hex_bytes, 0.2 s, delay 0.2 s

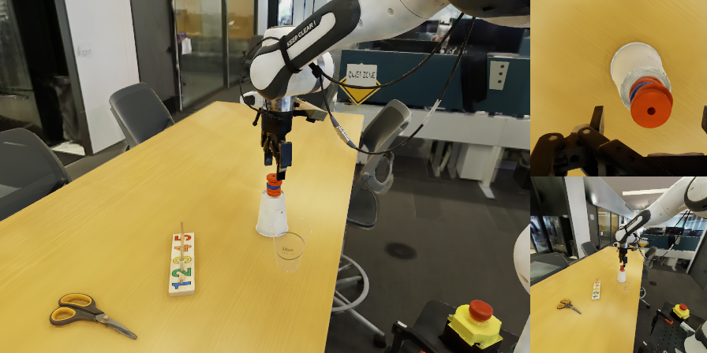R 35 387 848, 0 100 1, 33 1 -94, 87. Camera 555, 1 43 90, 100 -3 0

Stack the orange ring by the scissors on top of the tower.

75F80467B800800800004
